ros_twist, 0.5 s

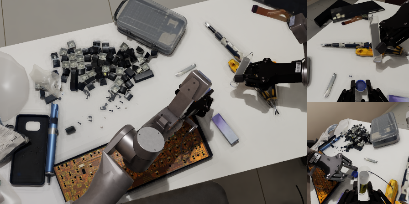R 397 -251 78, 30 88 -37, 72 -46 -52, 18. L 392 -167 44, 46 -72 -52, -85 -53 -1, 21. Camera 113 31 1076, 26 -7 -96, -25 -97 0

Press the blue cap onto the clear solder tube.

right_twist: {linear: {x: 0.000, y: 0.000, z: 0.000}, angular: {x: 0.00, y: 0.00, z: 0.00}}
right_gripper: {position: 0.000}
left_twist: {linear: {x: 0.032, y: -0.038, z: 0.115}, angular: {x: -0.29, y: -0.35, z: -0.28}}
left_gripper: {position: 0.000}
